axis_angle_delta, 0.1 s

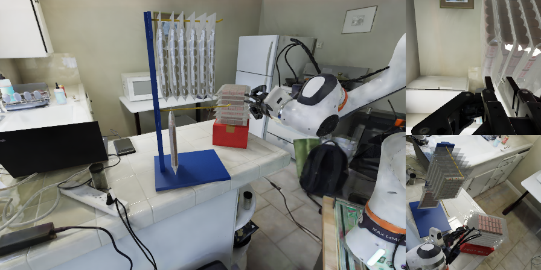R 507 -122 265, 84 -54 -1, -1 1 -100, 21. Camera 264 652 466, 46 -78 -42, -86 -51 0

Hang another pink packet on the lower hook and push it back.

position: 0.3 0.0 0.1; rotation: -0.63 -0.77 0.13 0.4; gripper: 2.1
